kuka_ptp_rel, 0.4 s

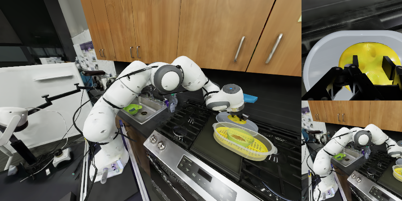R joints -14 47 0 -84 35 168 136, 832 -226 294, 65 -4 -76, -5 -100 1, 45. Camera 40 -426 753, 40 79 -47, 88 -47 -4

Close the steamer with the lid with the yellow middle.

PTP_REL {A1 0.16, A2 -0.04, A3 -0.05, A4 -0.01, A5 0.03, A6 0.25, A7 0.15}
GRIP(0.1)
